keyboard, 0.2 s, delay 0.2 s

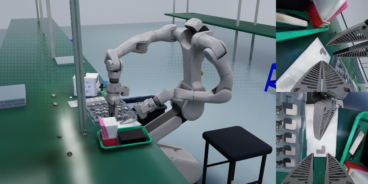R -151 763 1599, -6 100 -4, 50 0 -87, 39. L -102 797 1635, -85 49 -17, -52 -80 30, 0. Camera 811, 0 34 94, 100 0 0

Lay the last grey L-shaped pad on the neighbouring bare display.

R> x1
